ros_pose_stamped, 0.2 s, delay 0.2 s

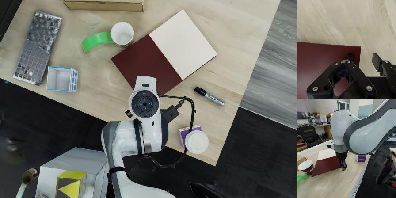R 564 346 80, 1 4 -100, -76 65 1, 44. Camera 552 320 1026, 4 1 -100, 21 -98 0
pose: {position: {x: 0.5641, y: 0.3460, z: 0.0797}, orientation: {x: -0.421, y: 0.907, z: 0.015, w: 0.015}}
gripper: {position: 0.0444}

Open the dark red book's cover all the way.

pose: {position: {x: 0.5658, y: 0.3465, z: 0.0568}, orientation: {x: -0.419, y: 0.908, z: -0.002, w: 0.000}}
gripper: {position: 0.0441}
